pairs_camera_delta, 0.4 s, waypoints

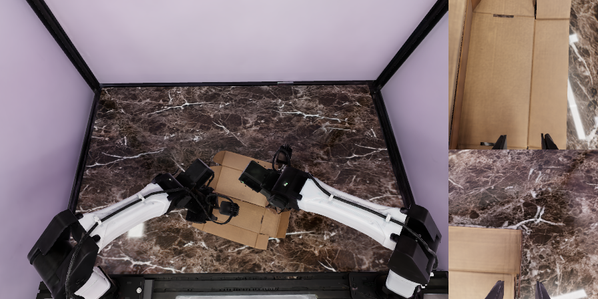R 158 88 829, 16 -11 98, 96 27 -13, 27. L -29 194 832, 48 47 74, -21 88 -42, 26. Camera 908, -1 -42 -91

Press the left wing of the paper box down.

R: position x=-20 y=+56 z=+1 rotation rx=-1.6 ry=+1.9 rz=+0.6 grip=+1 | L: position x=+0 y=+0 z=+0 rotation rx=+0.0 ry=+0.1 rz=+0.0 grip=-1
